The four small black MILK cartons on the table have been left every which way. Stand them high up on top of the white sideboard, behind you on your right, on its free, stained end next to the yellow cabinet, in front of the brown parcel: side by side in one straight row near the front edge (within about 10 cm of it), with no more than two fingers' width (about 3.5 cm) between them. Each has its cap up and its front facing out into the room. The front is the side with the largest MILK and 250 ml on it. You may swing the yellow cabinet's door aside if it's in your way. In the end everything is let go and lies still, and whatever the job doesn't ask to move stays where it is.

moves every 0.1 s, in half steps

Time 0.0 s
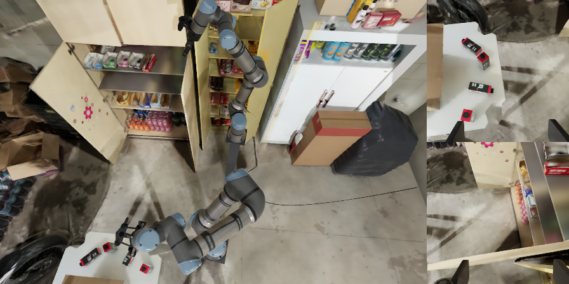C560 R463702520455589512522498597088 L409775278453588511521499598087

L498514496497506499492
L494528492494512496492
L489564481490526492492
L482596471484540490490
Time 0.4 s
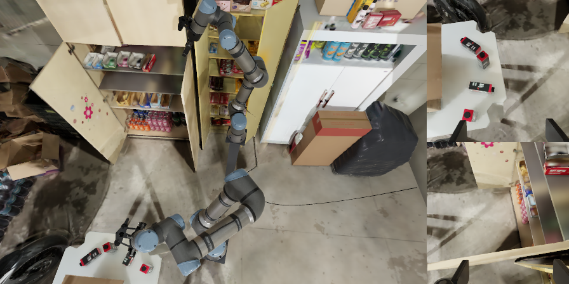C560 R463702520455589512522498597088 L408778277455589511526501597081

L476638458478558486500
L470670450475572483500
L469694442471582480500
L466708436471590480500
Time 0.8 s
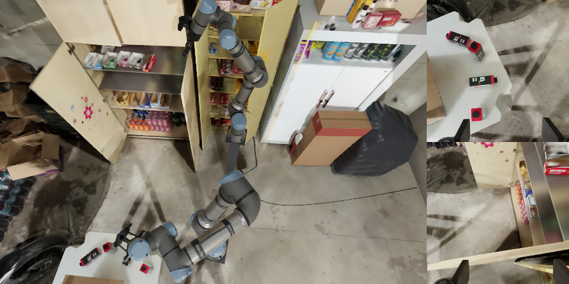C560 R463702520455589512522498597088 L405797272465593513551508586077

L467716434471594480500
L467720434471598480500
L469722433474598481500
L469724433474600481500
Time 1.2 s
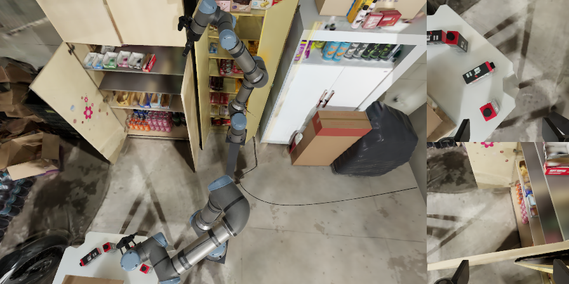C560 R463702520455589512522498597088 L400823263478597513581511558077

L471724434475600483500
L471724434475602485500
L471722434477602484500
L473720433478600486500
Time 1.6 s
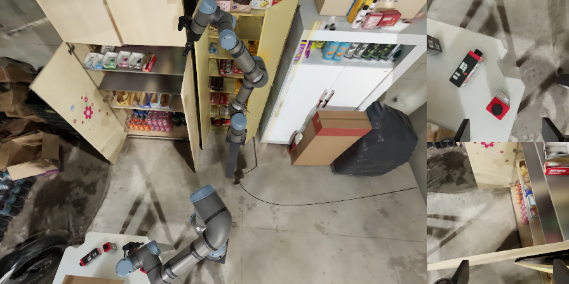C560 R463702520455589512522498597088 L397849255489599510598509518077

L475706437480594485500
L478692442481588487500
L482662451484574490500
L483636459487562491500
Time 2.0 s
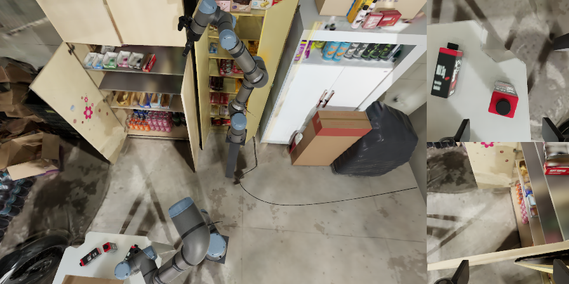C560 R463702520455589512522498597088 L394873248497600504598504481077

L488602470490546493500
L492576477493534494500
L493552485495524498500
L495534489497518497500
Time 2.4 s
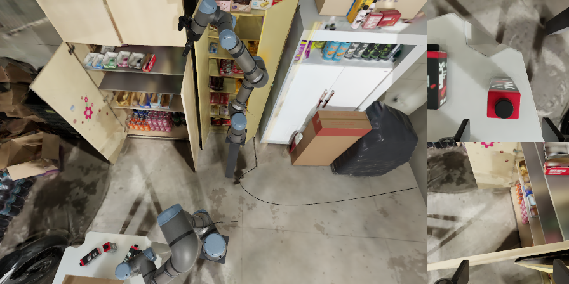C560 R463702520455589512522498597088 L393883245500600501594500465077

L495520494497510499500
L497512495497506499500
L497506497
hold
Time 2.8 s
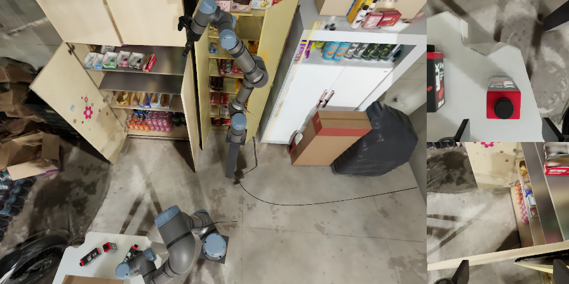C560 R463702520455589512522498597088 L392885244500600500593500462077

hold
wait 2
L499508498
L500514500
L502534499501502502500
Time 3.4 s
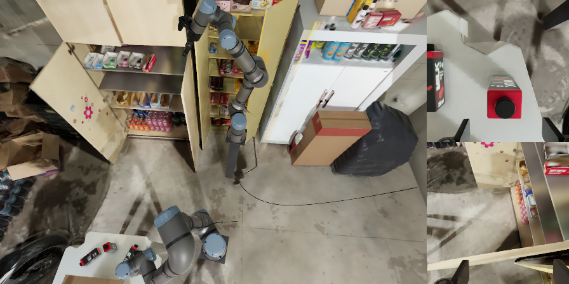C560 R463702520455589512522498597088 L392886244500600500592500462077

L502552499
L504574500500504500500
L504590500
L504594500
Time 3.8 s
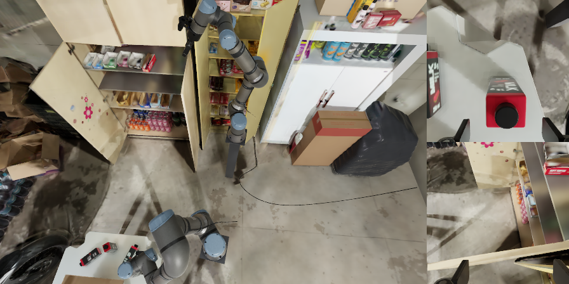C560 R463702520455589512522498597088 L392892244500600500592500461077

L504594500
L503580501
L503568501
L503550501
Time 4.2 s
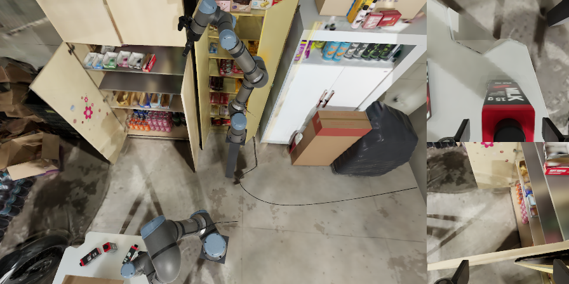C560 R463702520455589512522498597088 L392903243500600499592500460077

L503538501
L503526503
L503518503
L503512503
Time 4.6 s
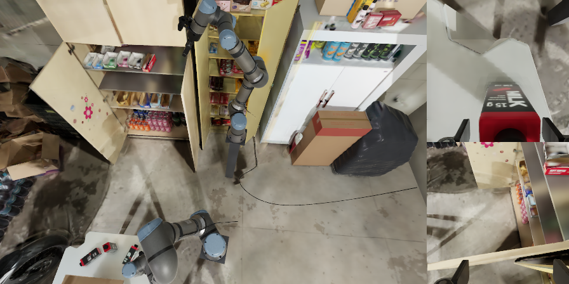C560 R463702520455589512522498597088 L392907244500600499592500460077

L503508503
L503504501
L503502501
hold
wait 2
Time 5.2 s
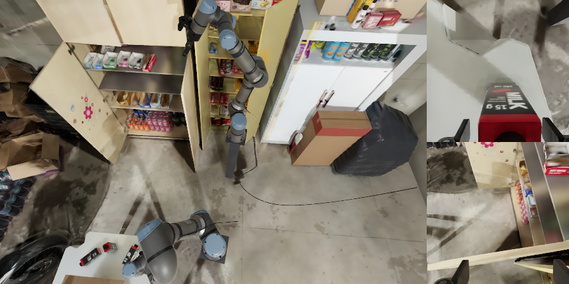C560 R463702520455589512522498597088 L392908244500600499592500460077

L503500501502500499460
L502500499502500499460
L500498500502500499460
hold
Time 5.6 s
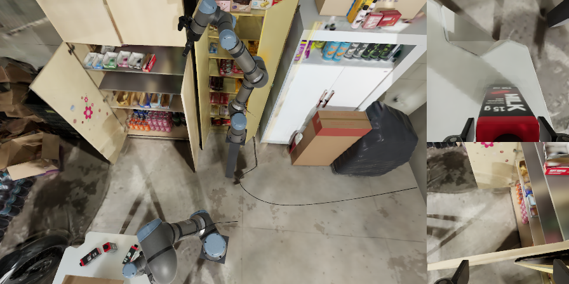C560 R463702520455589512522498597088 L393908244501600500592499460061

L497496499501500502460
L497496499499500503460
L497496499499500503460
L497498499498500501460
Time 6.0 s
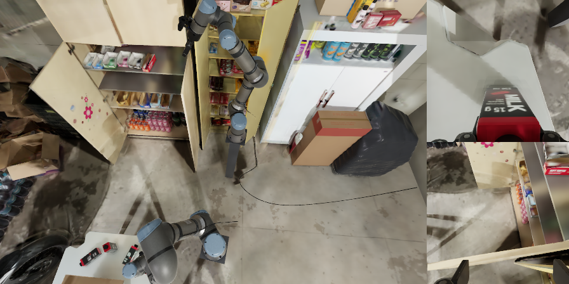C560 R463702520455589512522498597088 L392908244500600500592500460050

L500500500500500500460
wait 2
R500504491499496498500 L500486500
R502508481497492499500 L500472500
R505520458496484495500 L500434500
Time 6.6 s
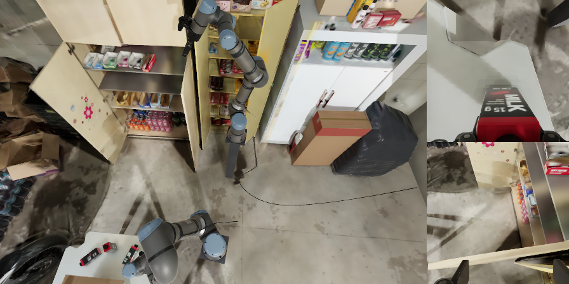C560 R463703519455589511521499598088 L392906244500600500592500460050

R506530438493476494500 L500400500
R510542407490464492500 L509372520499498498490
R512554384486456489500 L521352541499494498490
R515564361483448486500 L545344578497490495490
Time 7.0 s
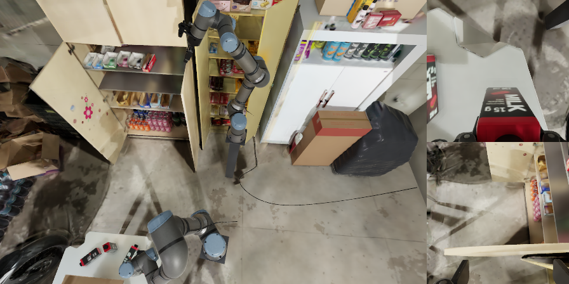C560 R464706511457590504511501599088 L393895245500600500592500460050

R517570347482442484500 L568344609499486494490
R519574337479438483500 L591352634498482492490
R519576332479436483500 L607360649498480490490
R522578329480434485500 L621368656498478490490
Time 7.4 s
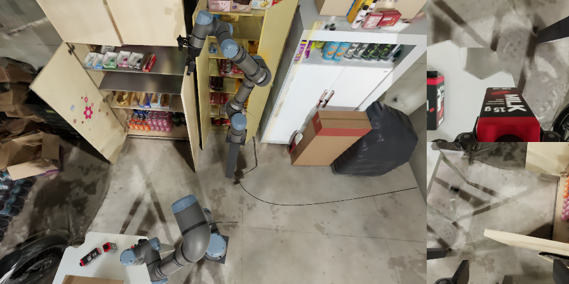C560 R466716490466593484484511598088 L402873260503600500594497467050

R522580329480434485500 L629376659498478492490
R524580328479434488500 L633378659498478492490
R526580329479434488500 L636380660499478494490
R529580330480436490500 L633378659500478496490
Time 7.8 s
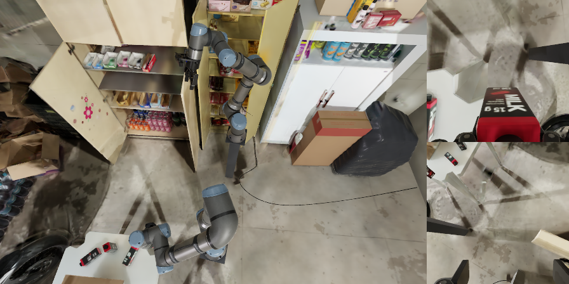C560 R468724472476592470462519590088 L415860277506600499597494475050

R531582329478436490500 L632374657503480497490
R532582331479438492500 L629370659506480499490
R533582333478438495500 L625364656509480500490
R535584334475440498500 L623360655512482501490
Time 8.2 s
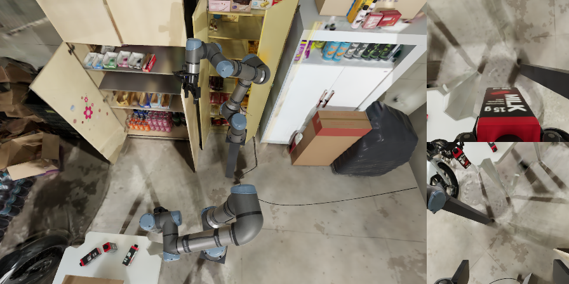C560 R472736449491589456438529573088 L433843299507600502599493484050

R535584334472440502500 L623358655513482500490
R540584334468442506500 L624358654515482500490
R542586335464444508500 L626358653517482499490
R548586337459444512500 L630360651519482498490
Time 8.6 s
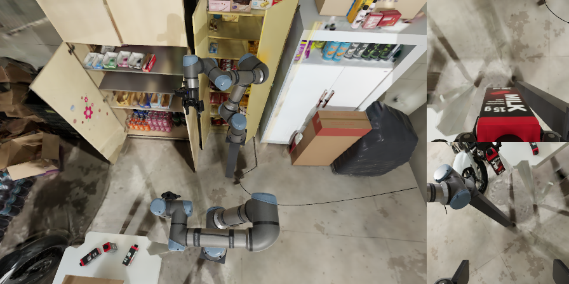C560 R475744431500584446424535554088 L445828315507600507599494491050

R552588341455446517500 L632360651520482500490
R558588350450448521500 L633360650522484499490
R561588357447450524500 L635360649523484498490
R564584373447456529500 L637358648526484494490
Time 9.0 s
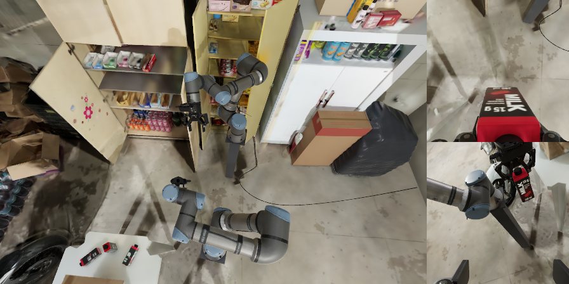C560 R482756410509570430411537526088 L462809336506598517600494498050

R565580388446460532500 L638358645528486494490
R564572411450466530500 L637356644529486491490
R561564427454470530500 L637356644529488491490
R556554445460476527500 L631362635528488489490
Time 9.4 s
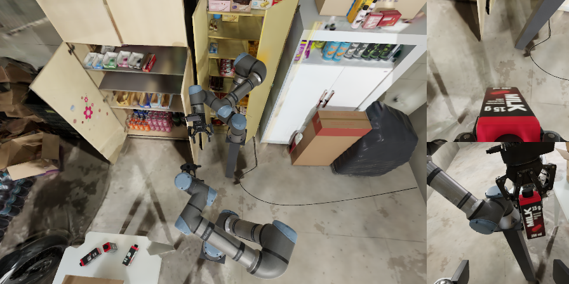C560 R489765398512556418404528505088 L479792353507595529600492503050

R549544458465482525500 L623368628527490487490
R541534470474486519500 L606386610525492488490
R532526479478490515500 L592402594522494490490
R525518486485494509500 L570426571516494492490
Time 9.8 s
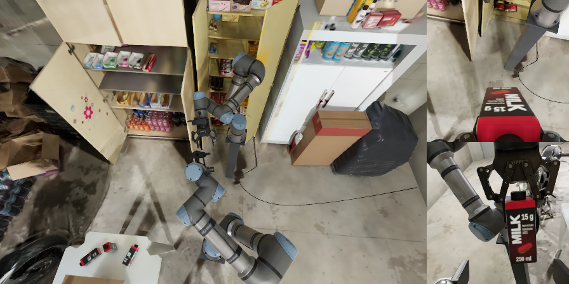C560 R493769394513547413402520496088 L491779366510592538599487506050

R517514490488496508500 L551444553512496492490
R512510492492498506500 L536460539508498494490
R509508496494498505500 L523472527506498495490
R505506497 L515482517
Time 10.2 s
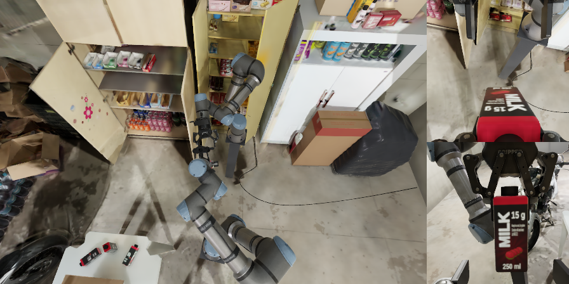C560 R496771393513543411402517493088 L497772372511590543599484507050

R504504498 L510490511
R504502498 L505494506
L502496504
hold
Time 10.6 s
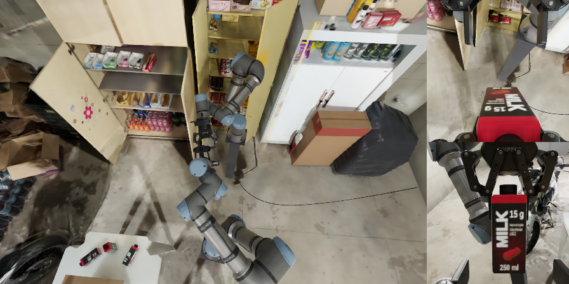C560 R496771392513542410401516493088 L498772373512589544598483507050

hold
hold
R499502494502500499493
R500506487502500499493
R501512469502500499493
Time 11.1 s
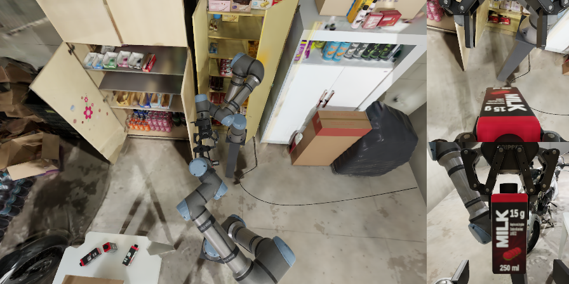C560 R496772392513542410402516493086 L498771373512589544598483507050

R500518453
R504526437
R506532422
R507536420
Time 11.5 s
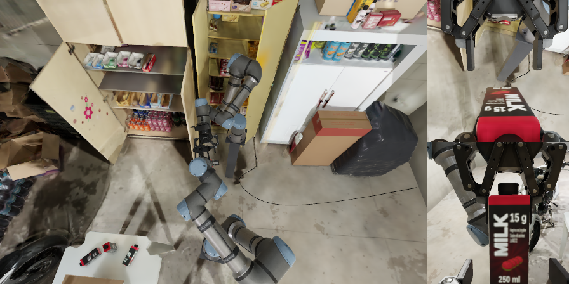C560 R497774385513543411402516493081 L498771373512589544598483507050

R509536421
R509532434
R508526446
R506520460
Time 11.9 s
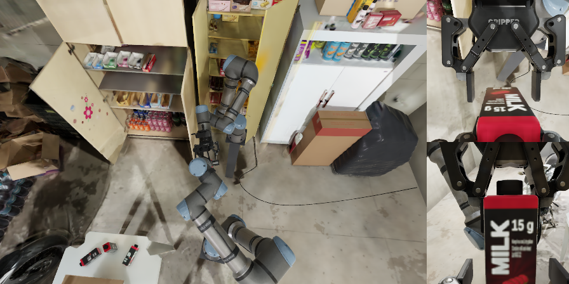C560 R498778377513543411402516493081 L498771373512589544598483507050

R504516470
R501510479
R501508484
R500504491
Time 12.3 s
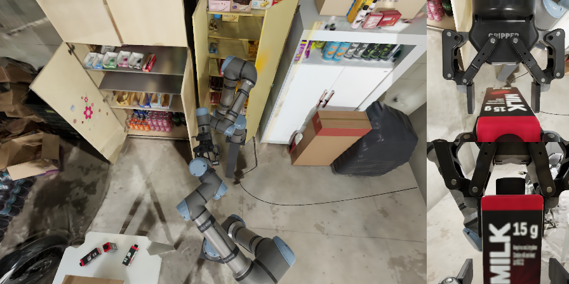C560 R498780374513543411402516493081 L498771373512589544598483507050

R499502494
hold
hold
R499500498500500500460
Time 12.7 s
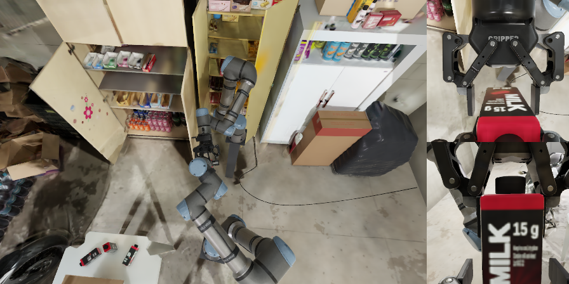C560 R498780373513543411402516493081 L498771373512589544598483507050

R500500500500500500460
R500498500500500500460
hold
R500498500500500500460
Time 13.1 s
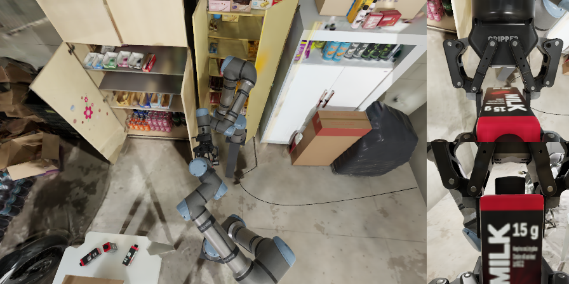C560 R498780373513543411402516493055 L498771373512589544598483507050

R500500500500500500460
R500500500500500500460
R500500500500500500460
R500500500500500500460 L501500502500500500529
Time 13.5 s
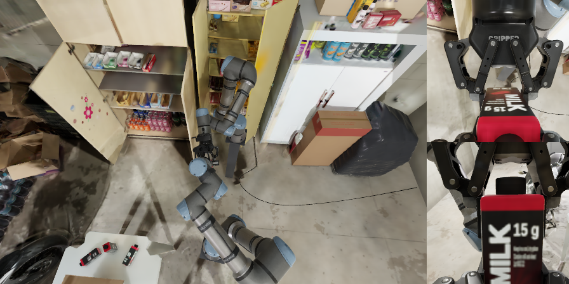C560 R498780373513543411402516493051 L497771373512589544598483507050

L501500502500500500529
L500488496500500500529
L498476490500500500529
R508506507500498491490 L494448477500500500529
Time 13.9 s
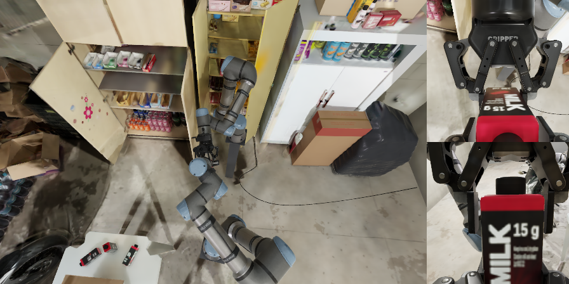C560 R498780373513543411402516493051 L498771373512589544598483507065

R515512513501496482490 L488424464500500500514
R546508532497490466490 L475420456498498501500
R573506548496482453490 L464426451496498502500
R617484567491472451490 L435462446490494502500
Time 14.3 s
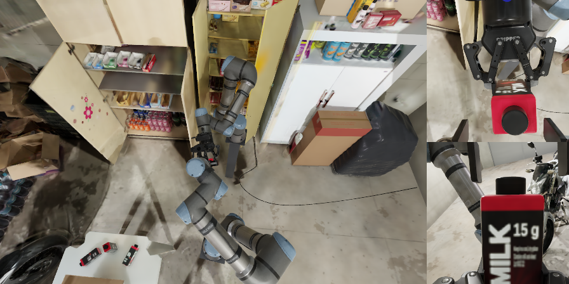C560 R503781376522540411405528489051 L495762368512589543598484508079

R653462579486462451490 L410498445484492503500
R682438588481454460490 L381542438478488501500
R697424592477450469490 L359574433471486500500
R708416595475444479490 L347598423470486496500
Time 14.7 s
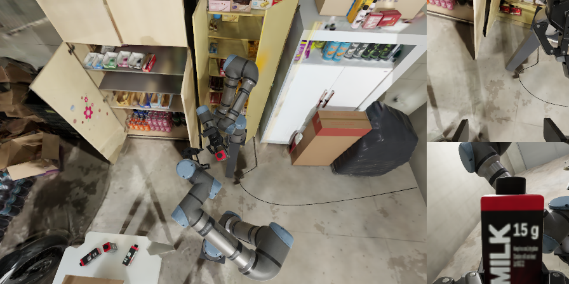C560 R523774385543528414414542471051 L482765361509593536598486513079

R711414598472442487490 L342616417467486495500
R711414603472438491490 L342624410468486493500
R709414608471436494490 L343628405470486492500
R705414614470432496490 L344630402472486491500
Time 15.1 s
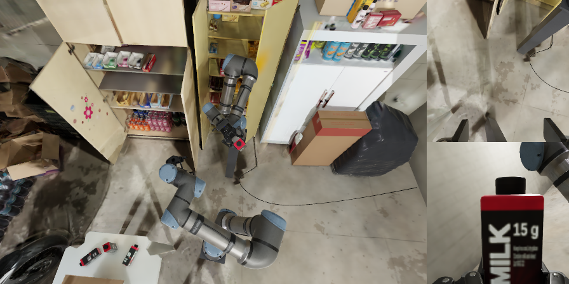C560 R548763397565516425427541445051 L463779351509597524597486521079

R703414619470430496490 L345630400473486490500
R700414626470426496490 L345630400477486489500
R698412631471422496490 L344628401480488490500
R691410636473416495490 L341628404484488490500
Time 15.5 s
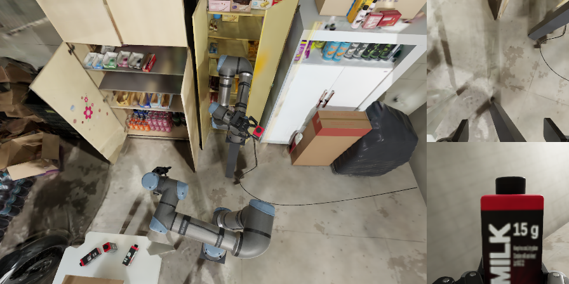C560 R573753411584507447448533421051 L444794340512598515595484528079

R687406640473412495490 L338626408487488491500
R679402648475408494490 L335624411490488492500
R673398654477406493490 L333624412490488493500
R666396659481404491490 L332624415493488494500
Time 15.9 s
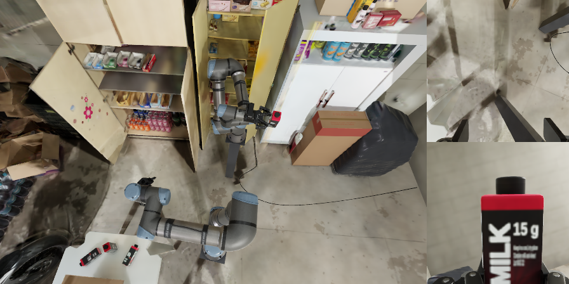C560 R595741428598501481482525405051 L424809329515598511593482533079

R660394664482404491490 L331624415494490496500
R653394667485404492490 L332626415495490498500
R646392672485406492490 L332626415493490499500
R640392678488408492490 L333626412494490501500
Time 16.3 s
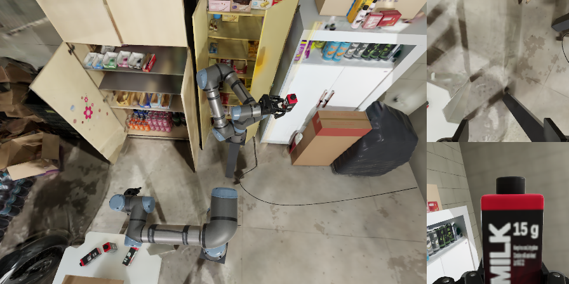C560 R614728447598497522522518404051 L404824319515598509591482538079

R634394680488410492490 L334624409492490502500
R626396686489416494490 L336626408492490502500
R621400693489420494490 L336626408490492502500
R612402699489426496490 L338628408491492504500
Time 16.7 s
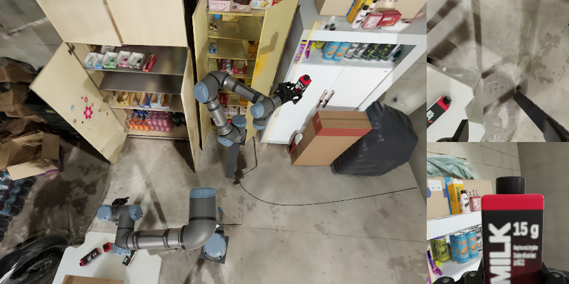C560 R630716469584497555555513417051 L384839309514599507589484542079

R606406704489430496490 L338628408491492504500
R600410710487436500490 L338630408492492506500
R592412713485442500490 L337630406493492508500
R587416715483448501490 L338630408493492510500
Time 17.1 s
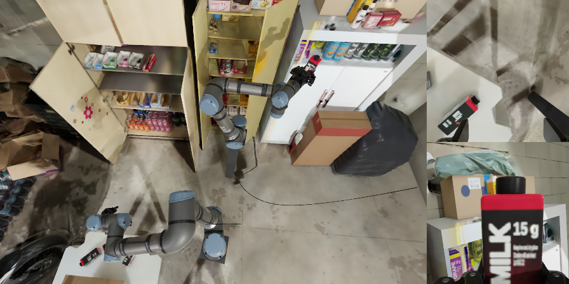C560 R643704493565499576575509435051 L364854298512599504588488545079

R581418718481454502490 L338630408493492510500
R578422720479458503490 L340628407494492511500
R576424721475464503490 L341628409494492511500
R572428711475470503490 L352620414497492512500
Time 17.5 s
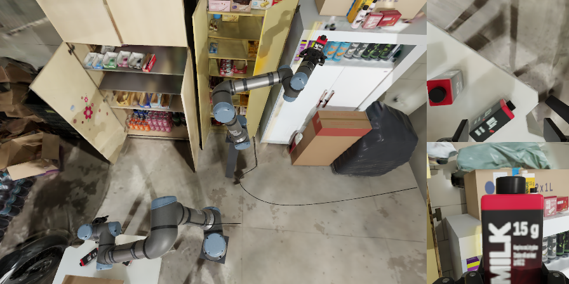C560 R654694519551507586586505449051 L345870287507600502587493548079

R569432700475474503490 L362612421497492512500
R560442673477480502490 L385594432496494511500
R552450650479486503490 L402580442497494508500
R540462614484490503490 L426560455496496506500
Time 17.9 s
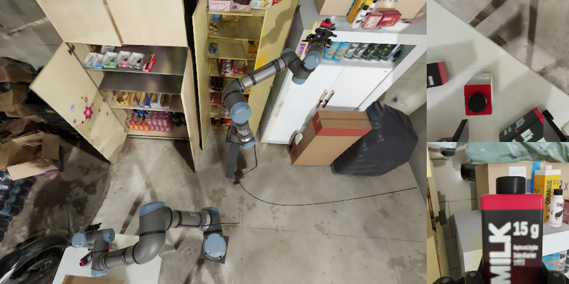C560 R661687541543516589590501456051 L330882279503600501586497551079

R531472585487494501490 L445546466498498505500
R521480559492496502490 L460532476
R515486542494498501490 L472524482
R509492524 L482516489
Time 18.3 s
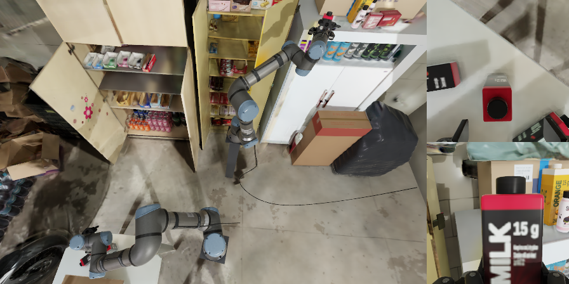C560 R664684549541520589591500458051 L325886276501600500586499551079

R507496515 L490510492
R503498507 L493506494
R502500504 L496502495
L498502496
